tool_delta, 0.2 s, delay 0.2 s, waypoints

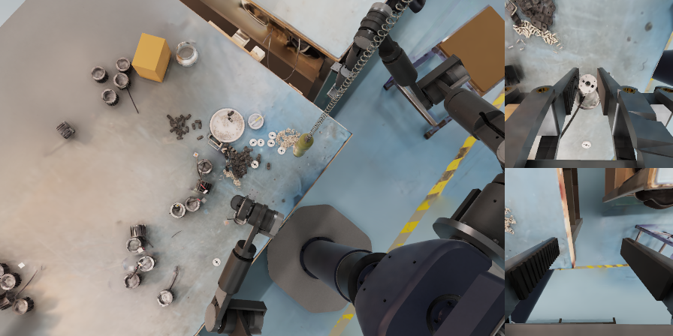R 303 1261 433, 5 100 -3, 66 -1 75, 74. L 1 1306 60, 2 100 8, 89 2 -45, 24. Camera 1376, 1 99 14, 100 -1 0

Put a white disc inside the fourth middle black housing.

R501502500 L470500505498496506499
